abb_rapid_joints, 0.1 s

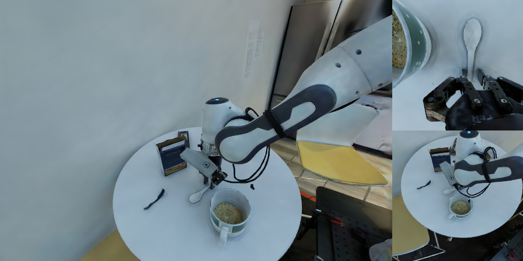R joints 1 20 6 -113 4 135 107, 612 90 14, 2 10 -99, 97 -24 -1, 30. Camera 427 467 532, 45 -71 -53, -86 -51 -3
MoveAbsJ [1.5,20.0,5.7,-113.2,3.6,135.3,107.0], vmax, fine, tool0;
g_MoveTo 30.2;

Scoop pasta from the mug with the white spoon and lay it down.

MoveAbsJ [1.6,19.8,5.6,-113.8,3.3,135.7,107.1], vmax, fine, tool0;
g_MoveTo 30.1;
